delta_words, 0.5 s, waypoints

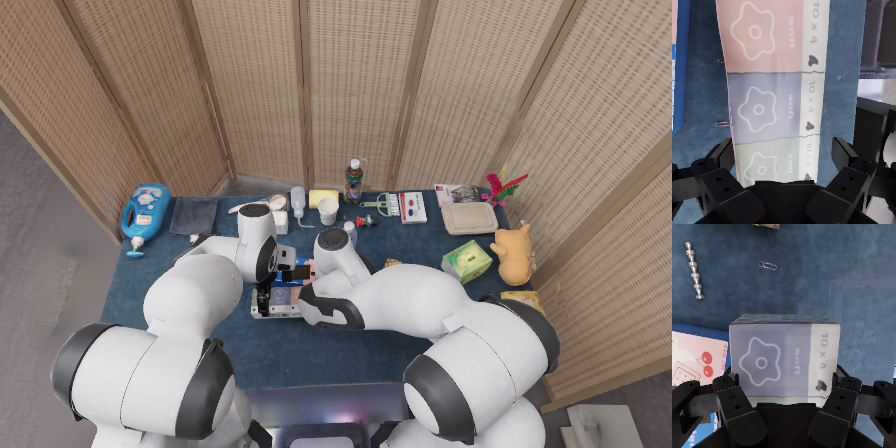R 10 1059 450, 1 100 -1, 5 -1 -100, 65. L -173 1042 439, -1 96 -26, 4 -26 -96, 85. Camera 1199, 2 83 56, 100 -2 0

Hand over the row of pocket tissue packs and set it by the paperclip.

R up 1 away 1 tipaway 0 close 40 L right 7 down 16 near 1 tipaway 14 tipright 1 open 1
